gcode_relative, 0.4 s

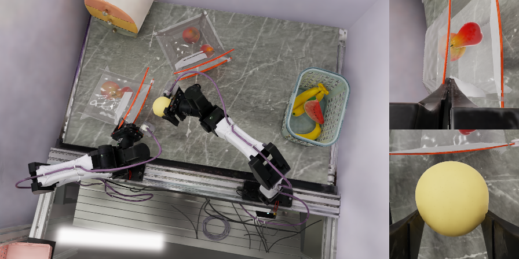R 252 139 148, 12 87 -48, 96 -21 -16, 68. L 172 289 181, 93 13 -36, -18 -67 -72, 2. Camera -52 -11 1371, 19 3 -98, 17 -99 0

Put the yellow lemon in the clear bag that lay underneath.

T1 G91 G1 X-0.8 Y3.0 Z-5.7 A-0.2 B-0.3 C0.7 S60.4
T2 G91 G1 X0.0 Y0.0 Z0.0 A0.0 B0.0 C0.0 S0.6
